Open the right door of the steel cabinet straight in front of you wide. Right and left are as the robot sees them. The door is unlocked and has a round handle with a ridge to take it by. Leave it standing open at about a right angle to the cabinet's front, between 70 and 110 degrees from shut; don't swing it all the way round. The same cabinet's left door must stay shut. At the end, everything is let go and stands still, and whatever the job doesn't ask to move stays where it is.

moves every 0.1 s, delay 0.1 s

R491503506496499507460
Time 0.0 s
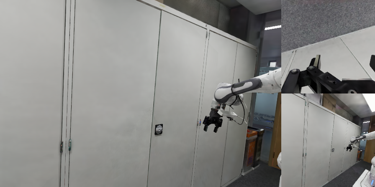C505 R625584527484599505408487464088e685494418

R482505512491498513460
R475507519488498519460
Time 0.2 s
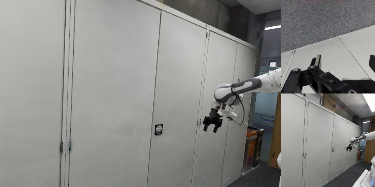C505 R624585527481598503408483464080e685494419

R471508526487497522467
R469508529487497523477
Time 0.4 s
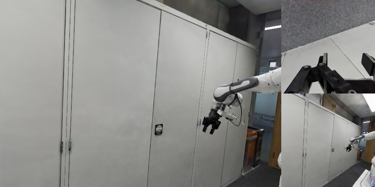C505 R621586529470595498411471466059e683494422

R468507529488497523488
R467506529489498523500
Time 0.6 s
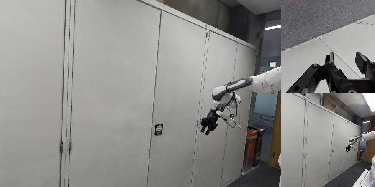C505 R616588532459591492415458468042e681494429

R466505528490499524500
R465505528492501524500
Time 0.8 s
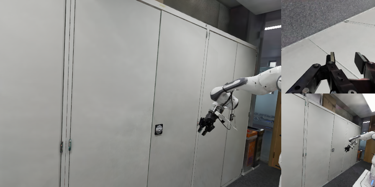C505 R613589535450586488419449470041e678494434

R466505529493502525500
R466505529494503525500
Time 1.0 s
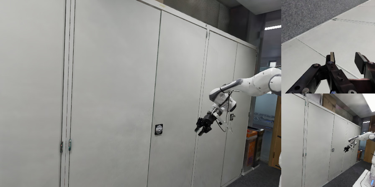C505 R607591539437576485428436475042e674495441

R468504530495504525500
R469504531496506525500
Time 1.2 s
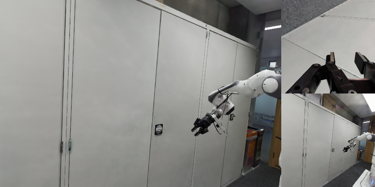C505 R601592542427567485436426480042e671497446

R470504531497508524500
R471504531498510524500
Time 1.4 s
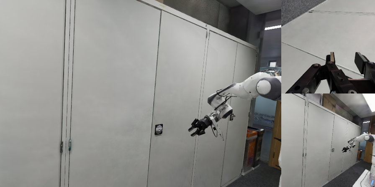C505 R596593546419557487445418484042e668499451

R470504531499511524500
R470504530500513523500
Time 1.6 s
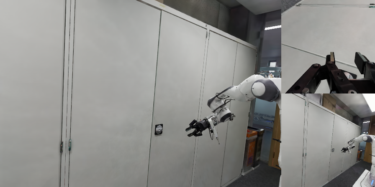C505 R592594550412547491454412489042e665501455

R469504530501514522500
R470505529502516520500
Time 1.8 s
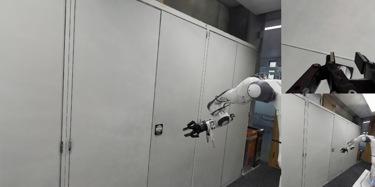C505 R587595554407536498464407493042e663503458

R471505528502517519500
R472505528502519517500
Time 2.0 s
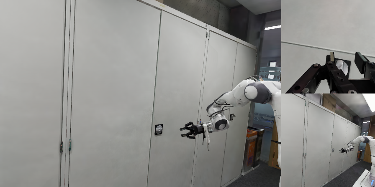C505 R583596557404529505471405495042e661505461

R473506528502521516500
R474508528502522513500
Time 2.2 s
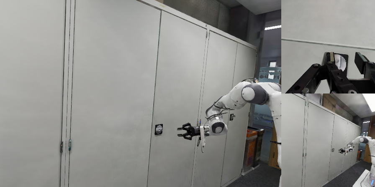C505 R577597562403517516482402498042e658507464

R475509527502523511500
R483507519501517506500
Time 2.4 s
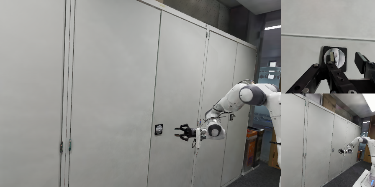C505 R574598565404511525488401499042e656509465

R484506517501516504500
R485504517501516503500
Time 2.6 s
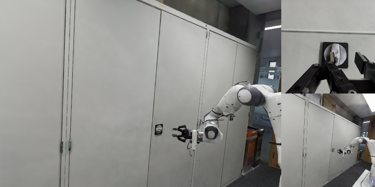C505 R570600568406506535494400500042e654510466

R485503518501516503500
R487503513501511502500
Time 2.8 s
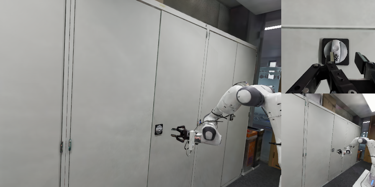C505 R568600571410503544497400501042e652511466

R488504513501509501500
R490503514501509500500
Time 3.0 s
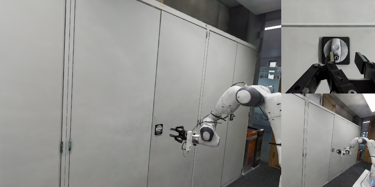C505 R566601572413502549499400501042e651511466

R491503515501509500500
R490503513501509500500
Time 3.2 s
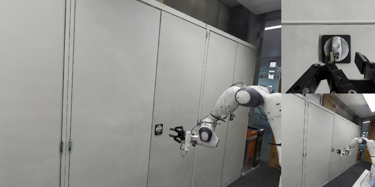C505 R565601573415501552500400501042e650512466

R489503512501508499500
R489503511501508499500
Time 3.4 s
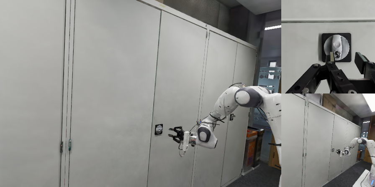C505 R564601574417500556501400501042e649513466

R490503511501508499500
R492502509501506499500
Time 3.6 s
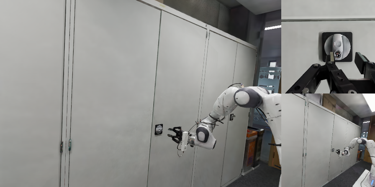C505 R563602575419500559501400501042e648513466

R495502508501504499500e500503505
R497501507e502502505
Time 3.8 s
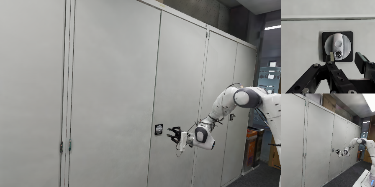C505 R562602576421499561501400501042e647514466

R499500507
R501500508
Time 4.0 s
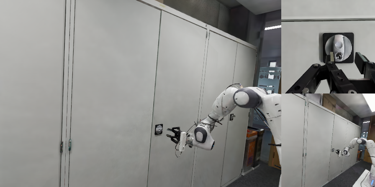C505 R561602575421499561501400501042e647514467

R501500508
R500500506
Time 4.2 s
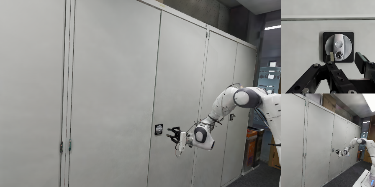C505 R561602576421499561501400500042e647514467

R499500504
hold
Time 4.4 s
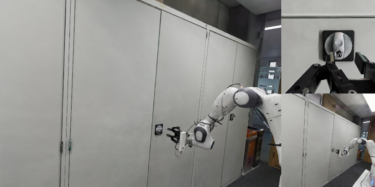C505 R561602577422500562501400500042e647514467

hold
hold
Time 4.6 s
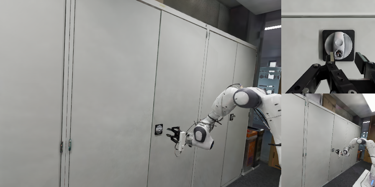C505 R561602577422500562500400500042e647514468

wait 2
R490500508
R481500515
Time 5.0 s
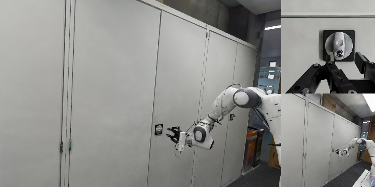C505 R561602578422500562500400500042e647514468

R479500516
R477502517
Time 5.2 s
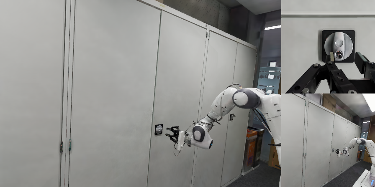C505 R560602579422500563500400500042e647515468

R479503516
R480503515
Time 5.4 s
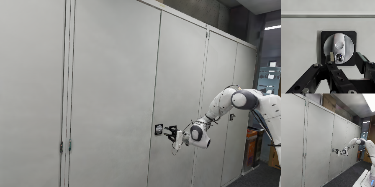C505 R556602582422500563500400499042e645517470

R482502513e496512512
R484502510e498511511
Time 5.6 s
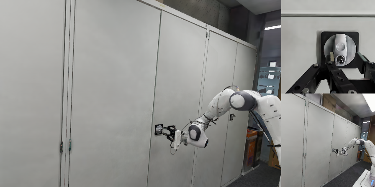C505 R554602584422500563500400499042e644519472

R488501508
R492501508
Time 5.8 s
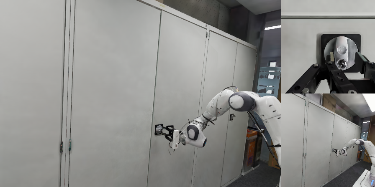C505 R551602585422500563500400500042e644520473

R492501508
R491501507
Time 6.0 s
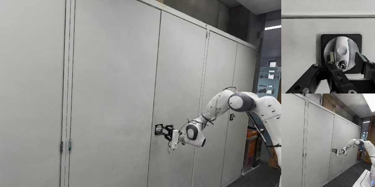C505 R550602586422500563501400500042e644521474

R491501506
R492501504e503506508
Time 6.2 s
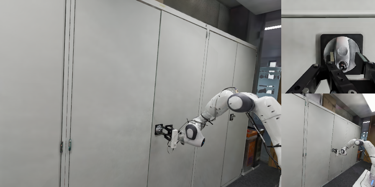C505 R549602587422500563500400500042e644522474

R495501503e504504507
R497501502
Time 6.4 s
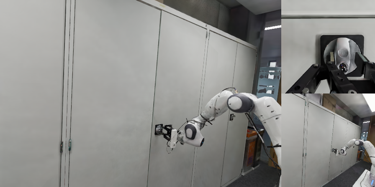C505 R548602588422500563500400500042e643523475

R499501501
R498502500
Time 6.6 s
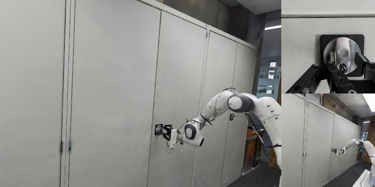C505 R548602588423499563501400500042e644523476

R497502499
R497501498
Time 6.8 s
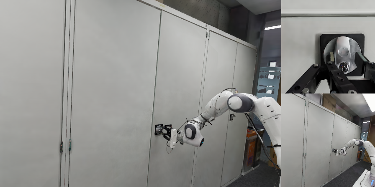C505 R548602588423499563501400500042e644523476

R498501499
hold
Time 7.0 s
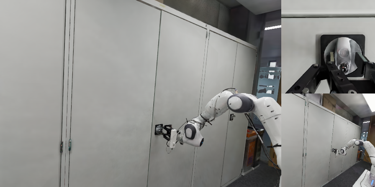C505 R548602588422500563501400500042e644523476

hold
hold
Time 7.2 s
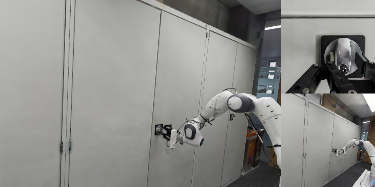C505 R548602588422500563500400500042e644523476

hold
hold
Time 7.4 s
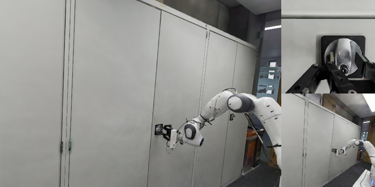C505 R548602588422500562500400500042e644523476

R500500500499500500460
R500500500499500500460
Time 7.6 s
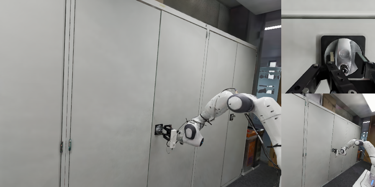C505 R548603588422500562500400500040e644523476

R500499500499500500462
R500500499499500500472
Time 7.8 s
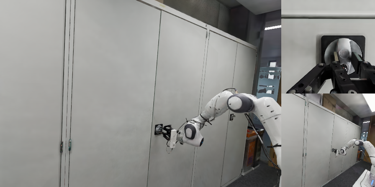C505 R548603588422500562500400500028e644523476

R501500499499500501473
R501500499499500501473
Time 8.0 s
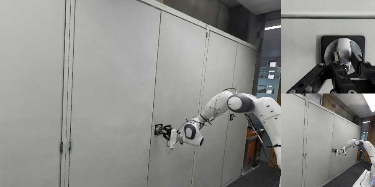C505 R548602588422500562500400500028e644523476

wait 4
R503500495499499501490
R506500491499498500490
R514500482500495500490
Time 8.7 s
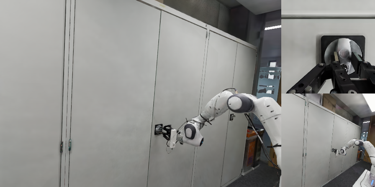C505 R548602588422500562500400500028e644523476

R521500473500493500490
R530500463500491500490
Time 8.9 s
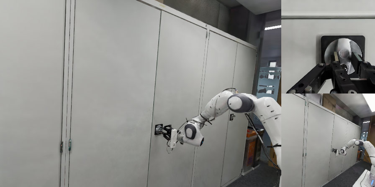C505 R548602588421500561500400501028e645523476

R537500456500490500490
R534500460500492500490
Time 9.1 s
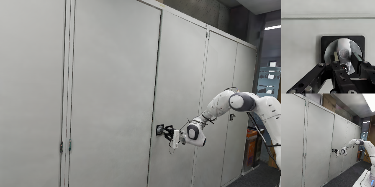C505 R551602584418500557500400501028e647521475

R538500459500492500490
R540500458500491500490
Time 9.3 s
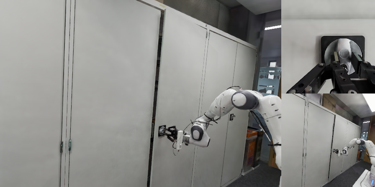C505 R555603579415500553500400501028e650518474

R540500460501491500490
R543500459501491500490
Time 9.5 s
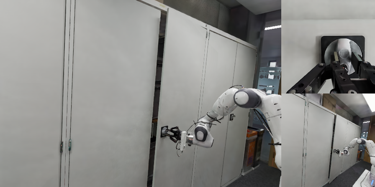C505 R559603575413500549500400501028e652515472

R545500459501491500490
R543499462501491500490
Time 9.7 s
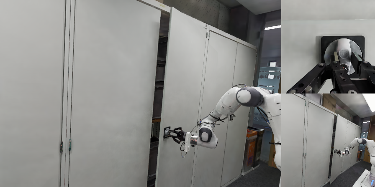C505 R564603570411500545500400501028e655513470

R545499462501491500490
R547499463501491500490
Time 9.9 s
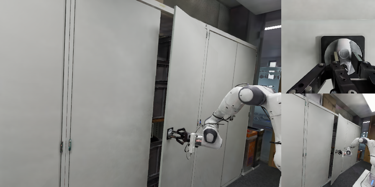C505 R570603565408500540500400501028e658511469

R545499466500492500490
R546499467500492500490
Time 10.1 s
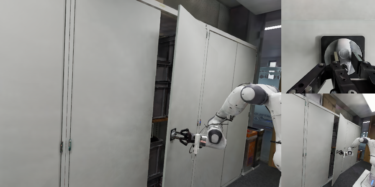C505 R575603561406500535500400501028e660509468

R548499468500491500490
R546499470500492500490
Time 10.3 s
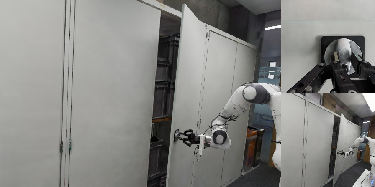C505 R579603558405500532500400501028e662508467

R548499471500493500490
R548499472500495500490
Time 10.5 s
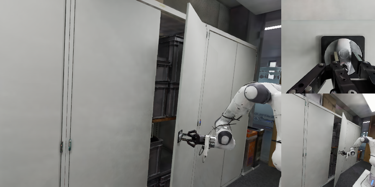C505 R587603553403501526500400501028e665507466

R546499475500496501490
R548499476501497501490
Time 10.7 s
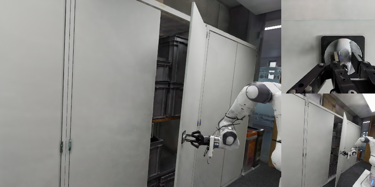C505 R593603550402501522500400501028e668506465

R550499476501498501490
R548499478501498500490
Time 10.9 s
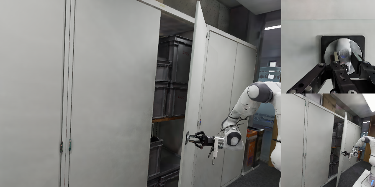C505 R599603547402500519500400501028e670505464

R549499479
R551499480501499500490
